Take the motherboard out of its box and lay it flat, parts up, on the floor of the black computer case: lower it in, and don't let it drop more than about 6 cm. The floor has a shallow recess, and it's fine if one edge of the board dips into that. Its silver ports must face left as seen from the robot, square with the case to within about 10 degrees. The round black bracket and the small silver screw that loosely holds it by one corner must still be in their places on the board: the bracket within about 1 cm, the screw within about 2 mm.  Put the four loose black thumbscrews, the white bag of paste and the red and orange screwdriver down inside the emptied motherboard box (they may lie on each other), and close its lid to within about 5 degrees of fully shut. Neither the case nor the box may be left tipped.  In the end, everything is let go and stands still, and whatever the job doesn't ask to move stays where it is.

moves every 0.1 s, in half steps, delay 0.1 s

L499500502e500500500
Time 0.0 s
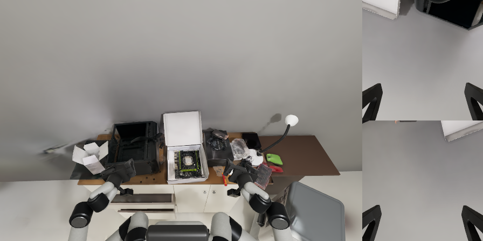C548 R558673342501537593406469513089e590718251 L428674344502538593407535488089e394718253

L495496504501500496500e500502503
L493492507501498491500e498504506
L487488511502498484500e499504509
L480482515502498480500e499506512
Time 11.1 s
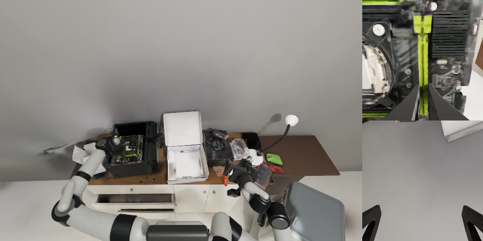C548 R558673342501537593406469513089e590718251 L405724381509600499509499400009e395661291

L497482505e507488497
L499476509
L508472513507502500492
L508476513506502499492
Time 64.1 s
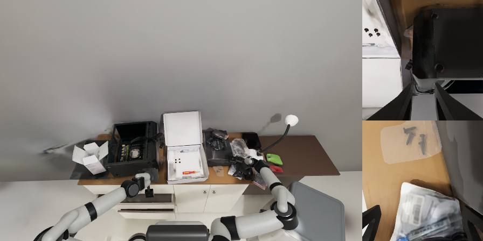C548 R582772378455589510524502597090e597689292 L450727358496576564400500494024e400650264

hold
hold
hold
hold
hold
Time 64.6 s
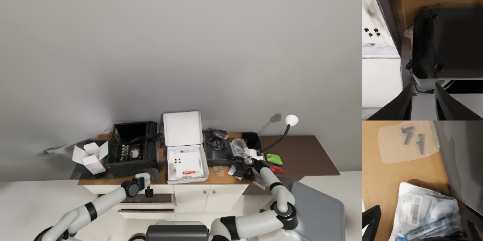C548 R582772379455589510525501597090e597689292 L450727358496576564400500494024e400650264

R500506503
R501510506500504500500
R501512506
R501512506e492484521
R501512506e490480525
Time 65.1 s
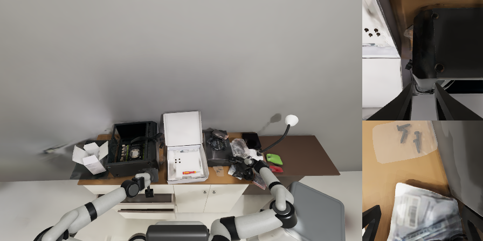C548 R582775379455589511526501596090e597689293 L450727358496576564400500494024e400650264

R500508503
R501504506
R503510502
R500512500e491488516
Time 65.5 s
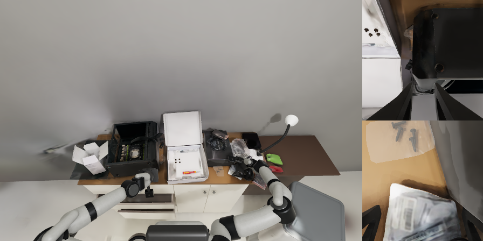C548 R582777380455589511527501596090e595687297 L450727358496576564400500494024e400650264

R498512499e492484519
R500508500
R501502506
R502506501
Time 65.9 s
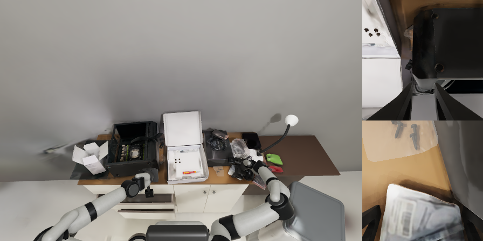C548 R582779380455589511526501596090e594686299 L450727358496576564400500494024e400650264

R501506498500502500495
R498502499500500500495e496492509
R499500502500500500490e496490509
R502498501500500500490
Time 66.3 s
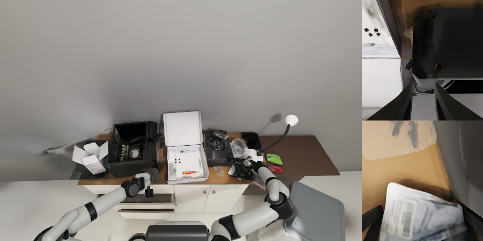C548 R582780380455589511527501596081e593686300 L450727358496576564400500494024e400650264

R500498500500500500490
R501498498500500500490
R500498500500500500495
R502498501500500500495
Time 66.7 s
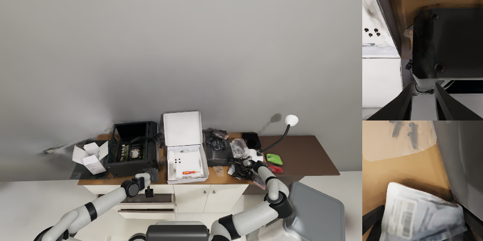C548 R582780380455589511527501596080e593685300 L450727358496576564400500494024e400650264

R501500498500500500495
R500502497498500499505
hold
hold
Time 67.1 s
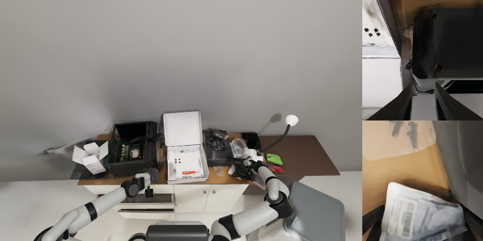C548 R582780380455589512527501596080e594684299 L450727358496576564400500494024e400650264

hold
R493498485
R487496471
R477490454
R472484443
R472458460
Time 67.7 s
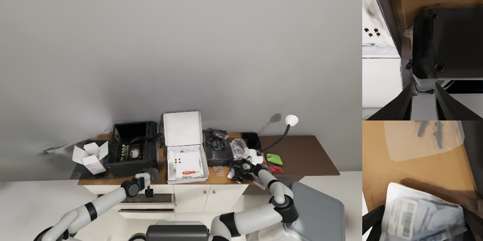C548 R579780371456589510527503596079e595681295 L450727358496576564400500494024e400650264

R476434483
R480394503507498500500
R480368510507498497500
R475364514507498497500
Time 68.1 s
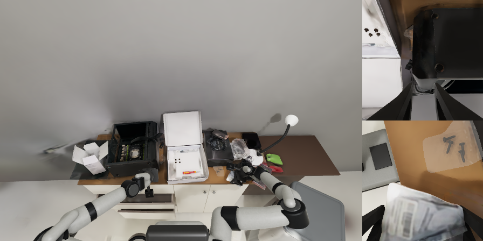C548 R574764365455589511529503596079e594666288 L450727358496576564400500494024e400650264

R468374514504496498500
R450412511
R437440516498494499500
R406468531499490502500
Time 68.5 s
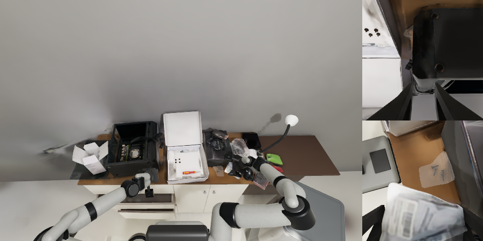C548 R564744369456589512526500596079e589654288 L450727358496576564400500494024e400650264

R391488542497490500500
R379512539496490502500e498548560
R381528535492492501500e474534577
R383528544494494501500
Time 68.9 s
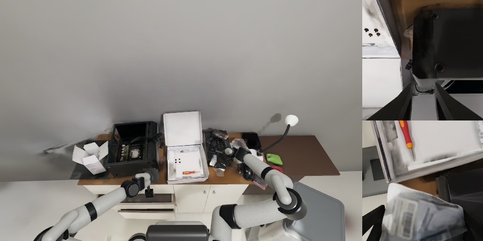C548 R539740379454588509518499598079e586657298 L450727358496576564400500494024e400650264

R382524548495492497500
R381522545495490497500
R383518547497490498500
R404532537498492499500e443538565
